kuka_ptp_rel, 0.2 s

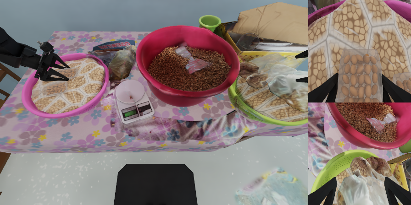R joints -22 74 7 -90 -49 77 30, 482 -392 282, 38 56 -74, 92 -16 35, 70. L joints 66 -50 -72 42 -3 -78 36, 600 400 125, 13 -66 -74, -98 -19 0, 58. Torso joints 12. Base. Camera 219 24 529, 51 -1 -86, 0 -100 1

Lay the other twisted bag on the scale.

R: GRIP(70.8)
L: PTP_REL {A1 -0.01, A2 -0.07, A3 0.18, A4 0.18, A5 0.35, A6 0.23, A7 -0.52}
L: GRIP(49.8)
